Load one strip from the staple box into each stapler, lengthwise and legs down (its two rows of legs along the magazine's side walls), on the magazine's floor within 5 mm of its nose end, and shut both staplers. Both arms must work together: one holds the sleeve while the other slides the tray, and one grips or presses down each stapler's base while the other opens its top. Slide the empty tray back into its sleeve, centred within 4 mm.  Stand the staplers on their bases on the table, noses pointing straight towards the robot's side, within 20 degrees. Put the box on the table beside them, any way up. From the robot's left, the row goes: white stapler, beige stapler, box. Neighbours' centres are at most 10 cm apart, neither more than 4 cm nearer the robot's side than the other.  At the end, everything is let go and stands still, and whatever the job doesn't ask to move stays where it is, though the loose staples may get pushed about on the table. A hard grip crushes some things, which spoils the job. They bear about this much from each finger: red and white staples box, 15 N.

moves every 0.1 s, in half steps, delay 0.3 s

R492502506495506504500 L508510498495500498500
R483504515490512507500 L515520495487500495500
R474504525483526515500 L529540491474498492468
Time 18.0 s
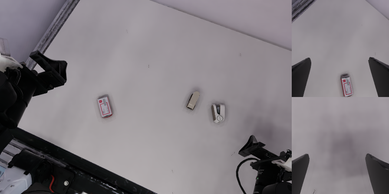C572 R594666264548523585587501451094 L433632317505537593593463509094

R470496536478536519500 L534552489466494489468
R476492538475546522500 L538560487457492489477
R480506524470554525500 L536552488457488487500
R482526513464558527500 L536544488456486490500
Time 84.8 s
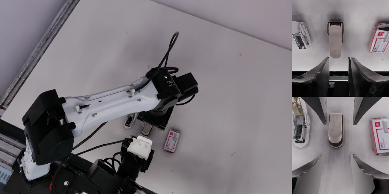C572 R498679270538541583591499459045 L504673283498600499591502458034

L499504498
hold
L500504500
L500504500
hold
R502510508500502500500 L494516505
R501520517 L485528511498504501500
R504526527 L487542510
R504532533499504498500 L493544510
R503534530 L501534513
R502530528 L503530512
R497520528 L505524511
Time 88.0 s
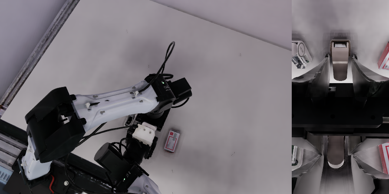C572 R501685280540541582590498457045 L502684284497600499590502456034

R500500500500500500460 L500500500500500500467
R500500500500500500460 L501500502500500500467
R502500499500500500466 L500500500500500500478
R502498499502500499474 L501500502500500500479
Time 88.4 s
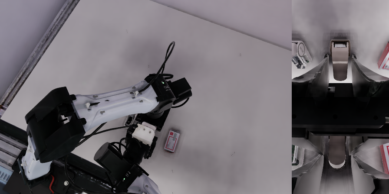C572 R501685280539541582590498457040 L502684284497600499590502456028

R502498499502500499474 L501500502500500500479
R502498499502500499474 L501500502500500500479
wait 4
L502492504500500500507
L503484505498500501500
L506476508
L507470510496500500500
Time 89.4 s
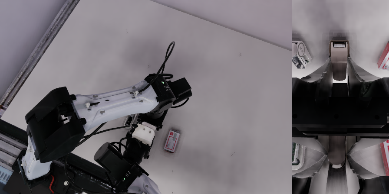C572 R501685280539541582591499458027 L502684284498600499590502456022

R503500497 L511466515
R505502496 L513464518497500497500
R504504494 L516464521
R503508492495498498490 L518464525498498496500
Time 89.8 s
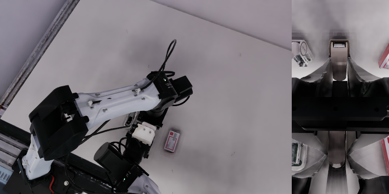C572 R500684281539540583590501457027 L502683284495600497590503456022

R501508493493498499490 L518466529
R501510493493498499490 L520468535502498495500
R500510491493496499490 L523470540504498494500
R498510492493496499490 L523472545506496493500
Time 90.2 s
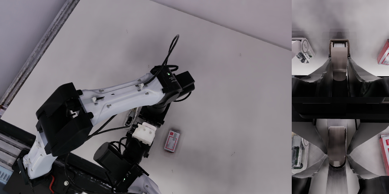C572 R501683281540538583590501456027 L502682285492599492589504455022

R498510490493496499490 L523476551507496492500
R496510491493496499490 L524478557511496491500
R498508490493496499490 L525478555515496489500
R498506490495496498490 L527482558516496486500
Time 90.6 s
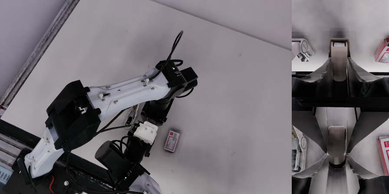C572 R502683282541538583589501455027 L504681286489598486589503454022

R498504492 L528486562519496485500
R498502492 L529488564519496485500
R497500495 L529492568520496486500
R497498497 L530496570522498485500
